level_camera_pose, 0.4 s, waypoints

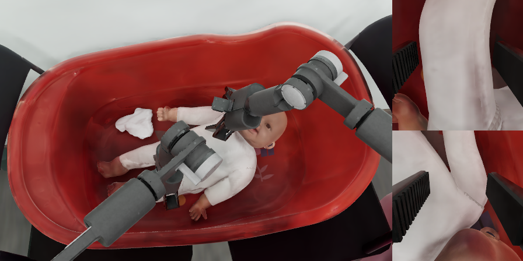R 42 977 477, -38 87 30, 25 -21 94, 52. L -77 1077 332, -12 99 1, -25 -4 97, 66. Camera 1104, 0 91 41, 100 0 0
R510744369462587530525479594052 L481769333488599501475496597066

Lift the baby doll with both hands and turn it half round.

R510744369462587530525479594053 L481769332500600496467504594025
